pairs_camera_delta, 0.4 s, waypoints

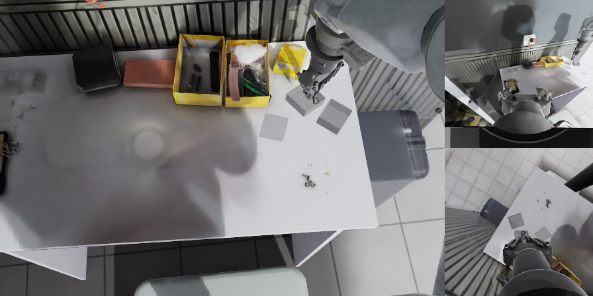R 185 -110 963, 0 36 93, -77 60 -23, 15. L -459 128 718, 25 -51 82, 96 26 -13, 89. Camera 915, 0 -37 -93

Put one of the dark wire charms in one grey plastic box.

R: position x=-4 y=-10 z=+15 rotation rx=-0.1 ry=+0.1 rz=+0.5 grip=-7 | L: grip=+1
